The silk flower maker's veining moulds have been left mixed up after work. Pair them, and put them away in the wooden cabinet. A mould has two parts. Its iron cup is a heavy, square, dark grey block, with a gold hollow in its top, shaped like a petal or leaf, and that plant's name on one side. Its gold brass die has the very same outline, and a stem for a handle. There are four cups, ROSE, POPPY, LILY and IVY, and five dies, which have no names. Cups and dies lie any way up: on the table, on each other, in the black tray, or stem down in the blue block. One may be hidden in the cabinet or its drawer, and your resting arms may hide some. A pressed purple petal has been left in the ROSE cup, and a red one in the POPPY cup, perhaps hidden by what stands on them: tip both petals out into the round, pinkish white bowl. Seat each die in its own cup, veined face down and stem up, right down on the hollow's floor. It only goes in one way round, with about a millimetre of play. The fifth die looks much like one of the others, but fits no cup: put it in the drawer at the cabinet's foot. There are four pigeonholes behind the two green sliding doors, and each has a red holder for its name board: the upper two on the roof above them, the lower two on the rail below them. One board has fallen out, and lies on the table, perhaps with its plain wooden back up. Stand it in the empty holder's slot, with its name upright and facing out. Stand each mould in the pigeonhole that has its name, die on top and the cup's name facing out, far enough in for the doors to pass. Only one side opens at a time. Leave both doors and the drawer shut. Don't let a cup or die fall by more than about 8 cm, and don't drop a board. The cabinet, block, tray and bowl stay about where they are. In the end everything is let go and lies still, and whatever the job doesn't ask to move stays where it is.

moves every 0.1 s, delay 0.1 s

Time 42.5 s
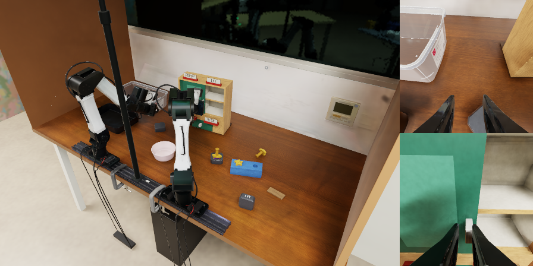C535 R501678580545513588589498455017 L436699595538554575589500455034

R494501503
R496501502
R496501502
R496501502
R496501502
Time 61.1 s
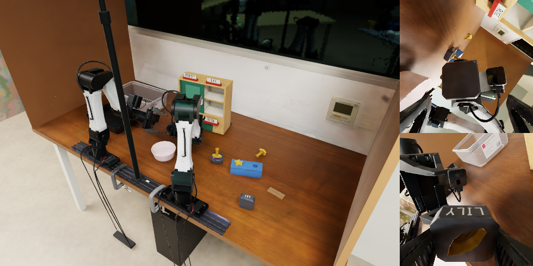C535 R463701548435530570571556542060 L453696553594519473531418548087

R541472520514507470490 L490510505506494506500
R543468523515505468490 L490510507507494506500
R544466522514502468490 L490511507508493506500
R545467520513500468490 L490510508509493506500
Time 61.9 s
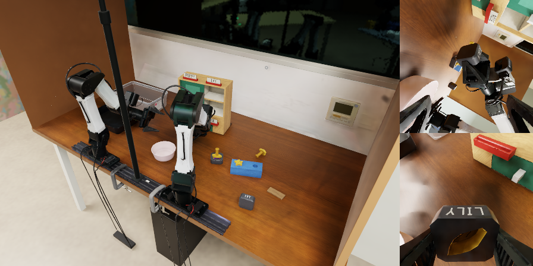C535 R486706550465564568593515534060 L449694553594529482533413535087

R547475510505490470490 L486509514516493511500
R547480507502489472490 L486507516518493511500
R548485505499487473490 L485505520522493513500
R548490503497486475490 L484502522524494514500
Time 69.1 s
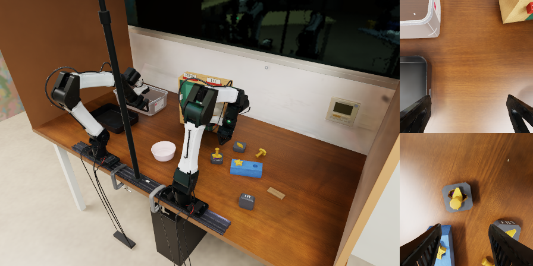C535 R523697517479597509526497596058 L421687576528587541582501443087

R493506493499501503500
R496503496
R499501498
R500500499
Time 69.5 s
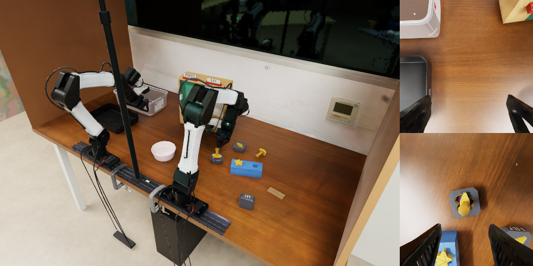C535 R521699515475597508527499596058 L421687576528587541582501443087

hold
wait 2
R496509501
R493516502
R492515502
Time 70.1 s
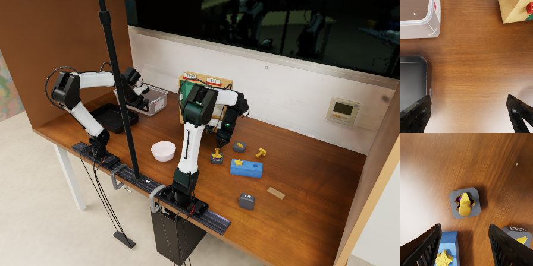C535 R521701515476597509527498596058 L421687576528587541582501443087

R492514502
R492514503
R491515503
R492511502
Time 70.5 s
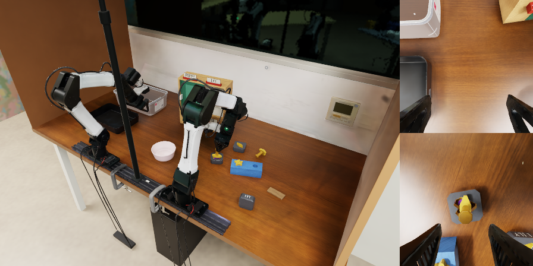C535 R520704515476597509527498596058 L421687576528587541582501443087

R493510503
R493511503
R493512503
R492514502497500502500
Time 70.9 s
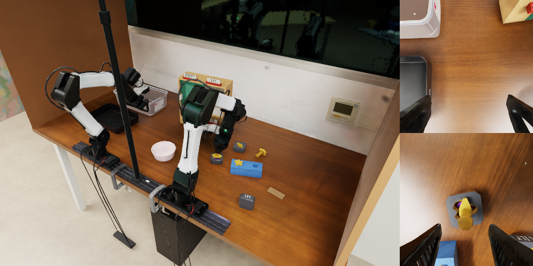C535 R519707515477597509527497596058 L421687576528587541582501443087

R493514502497500502500
R493512502497500502500
R493511501497500502500
R494510502497500502500
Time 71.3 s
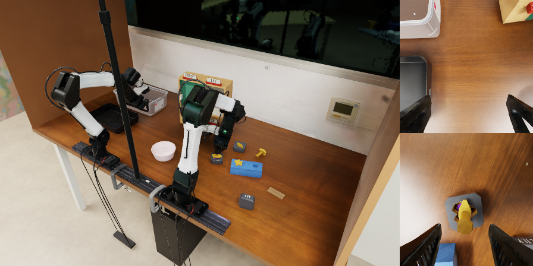C535 R519708515477597510527497596058 L421687576528587541582501443087

R494510502497500502500
R494509502497500502500
R494509502497500502500
R496508501497500502500
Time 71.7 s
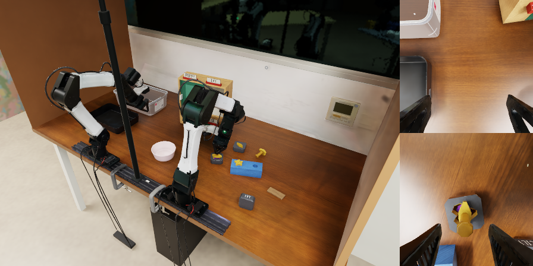C535 R518708515476597509527497596058 L421687576528587541582501443087

R498506500
R500502501
hold
hold
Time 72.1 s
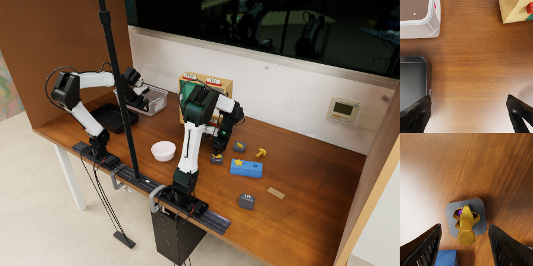C535 R517711515475597507527500596058 L421687576528587541582501443087

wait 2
R501499501
R501499502501500499460
R501499501501500500460
R501499501501500500464
R501499501501500500482
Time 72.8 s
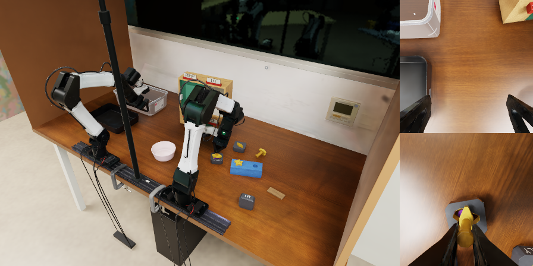C535 R517711515475597507527500596018 L421687576528587541582501443087

R501499501501500500483
R501499501501500500483
R501499501501500500483
R502488503
R504477506
R512475511500505498490
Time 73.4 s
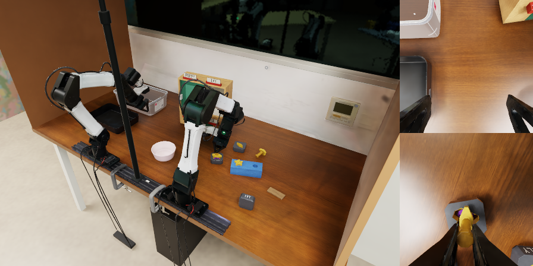C535 R517708516474596506527501596018 L421687576528587541582501443087

R519479513500511496490
R525488513498518495490
R529495513496523494490
R534498512495527494490
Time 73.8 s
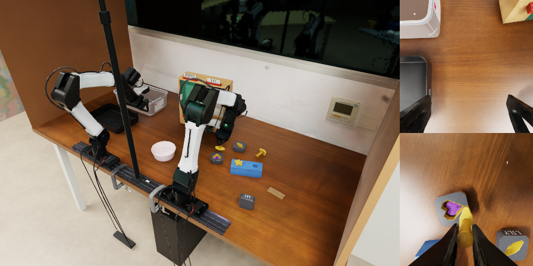C535 R521703521478597511536498593018 L421687576528587541582501443087

R537498511495529493490
R538497511496530493490
R538496510496531493490
R539496510497531493490
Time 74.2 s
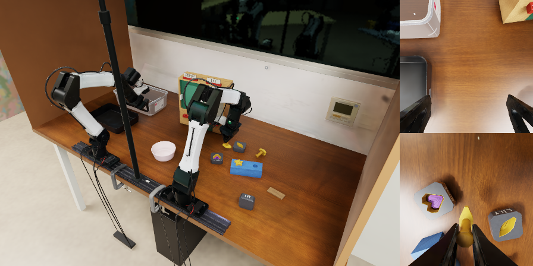C535 R531703527486598512561499579018 L421687576528587541582501443087

R540496510498531492490
R539496509498531492490
R537496508498529493490
R529496504499522494490
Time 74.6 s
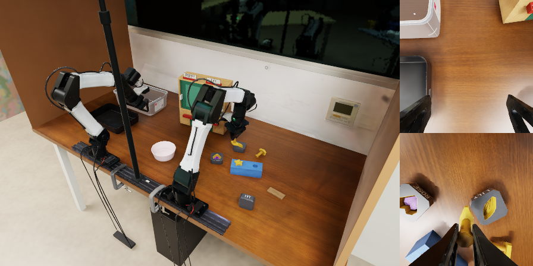C535 R540702531494599514578496562018 L421687576528587541582501443087

R523499505498518496490
R519501506498514496490
R516502506498511497490
R511503503497507498490
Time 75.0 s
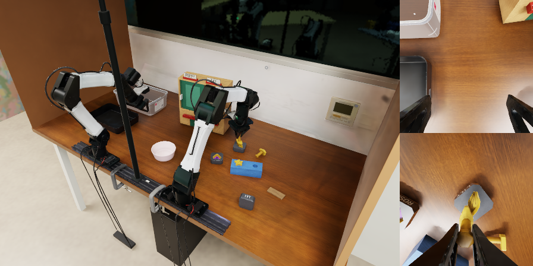C535 R545703534498599514587495549018 L421687576528587541582501443087

R508502504497505498490
R506502504497503498490
R506503504497503498490
R505504505497502498490
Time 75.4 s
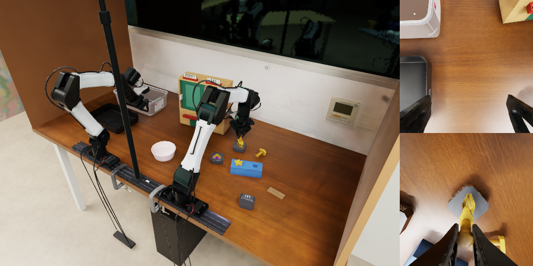C535 R547705536498599513589496545018 L421687576528587541582501443087

R504504505497501498490
R503501504497501498490
R503499501
R504497501
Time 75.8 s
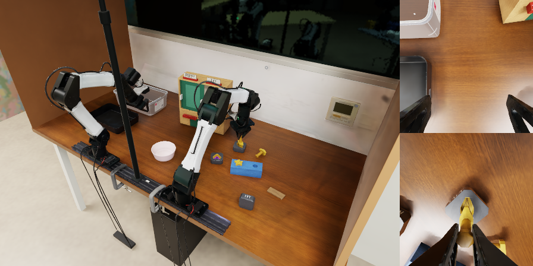C535 R547707537498599511590497544018 L421687576528587541582501443087

R504497500
R504497500
R503498499
R502498500
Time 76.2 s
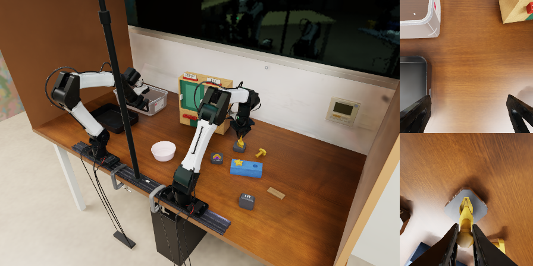C535 R548706537498599511590497544018 L421687576528587541582501443087

hold
hold
hold
hold
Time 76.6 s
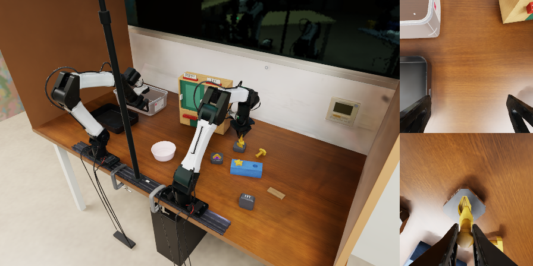C535 R548706537500600510590496544018 L421687576528587541582501443087

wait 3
R500504502499501502490
R499507503498501502490
R499507503
R498506501498501502490
R499504501
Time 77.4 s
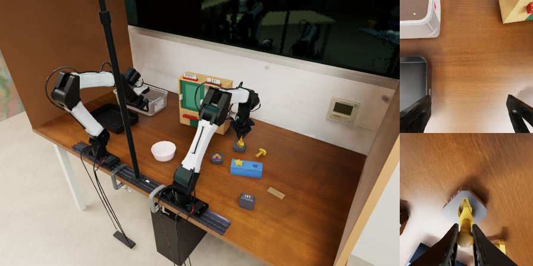C535 R548708538498600507590498543018 L421687576528587541582501443087

R500505501
R500506500499500501490
R498507498
R499508499498500502490
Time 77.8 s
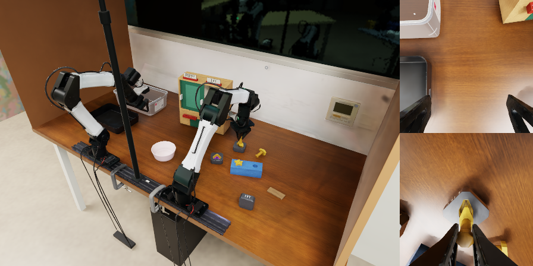C535 R548709538497600506590500543018 L421687576528587541582501443087

R499506499
R499504500
hold
hold
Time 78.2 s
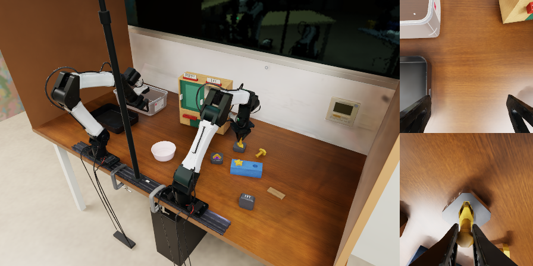C535 R548711538496600505590501543018 L421687576528587541582501443087

R498503501500507501490
R497504502499513501490
R495505503499507501490
R493506505499498501490
R492506506499490501490
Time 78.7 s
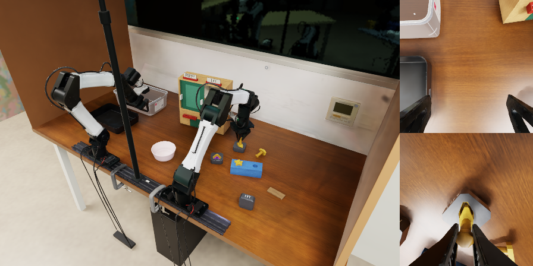C535 R548711538497600505593501536018 L421687576528587541582501443087

R492505507500485501490
R493504507500492501490
R492502509501501502490
R492501510501508502490
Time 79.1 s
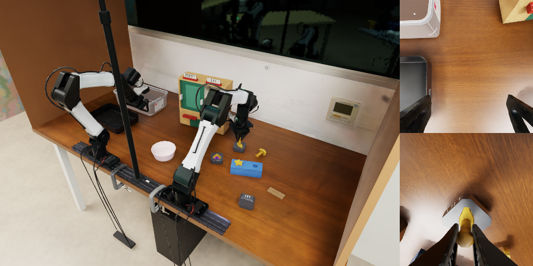C535 R547712539497600503591501542018 L421687576528587541582501443087

R491500510501512502490
R491500509502505502490
R492501508502496502490
R493502506502489503490
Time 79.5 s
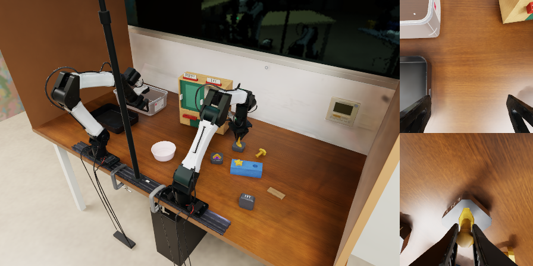C535 R546713540498600502594501535018 L421687576528587541582501443087

R493504506502484503490
R495504504502492503490
R496504501501500503490
R496504500501503503490
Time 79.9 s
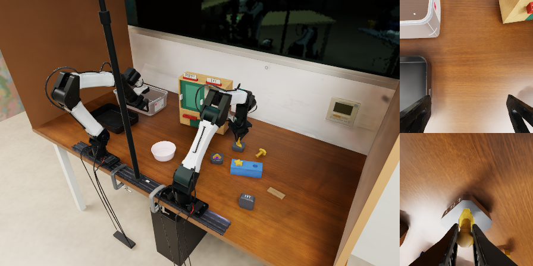C535 R546713541497600502591502542018 L421687576528587541582501443087

R498504498501503503490
R500503496501502503490
R502503494501501503490
R502503494501500503490
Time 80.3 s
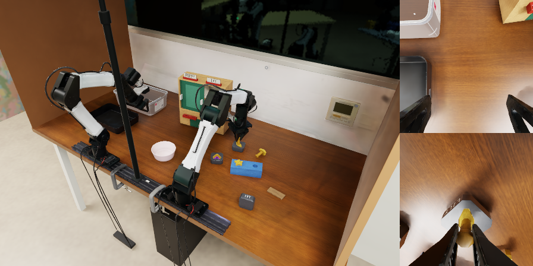C535 R546713541497600502592502540018 L421687576528587541582501443087

R501503494501500503490
R501503494501500503490
R501503494
R501503494
R501503494
R501503494
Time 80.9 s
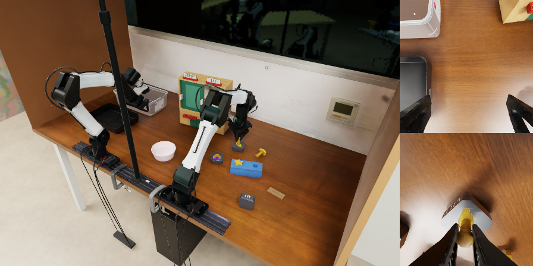C535 R546713541497600502592502540018 L421687576528587541582501443087

R500503494
R500503494
R500503495
R500502495
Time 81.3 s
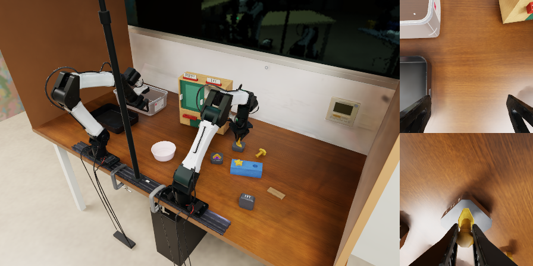C535 R546713540494600505592503540018 L421687576528587541582501443087

R500502495
R500502496
R500502497
R500502498
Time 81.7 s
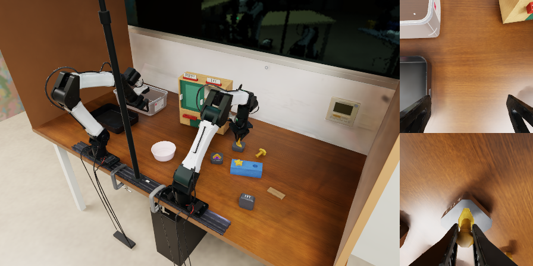C535 R546713540494600505591503540018 L421687576528587541582501443087

R500502498
R500502498
R500502498
R500502498
R500502498
R500502498
R500502498
R500502498
R500502498
R500502499500501501490 L503499492501503499500
R500502499502501501490 L507498483502506498500
R500502499503501502490 L517499476504510496500
R500502498504501503490 L525503471504513495500
